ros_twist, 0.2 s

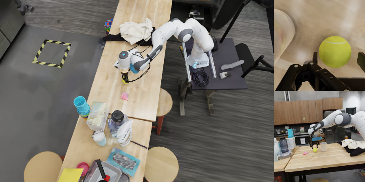R 678 287 60, 0 0 -100, -23 97 0, 74. Camera 629 1153 1527, -3 -45 -89, -100 3 2

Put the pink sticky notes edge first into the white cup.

twist: {linear: {x: -0.019, y: 0.093, z: 0.135}, angular: {x: -0.01, y: -0.30, z: -0.22}}
gripper: {position: 0.074}
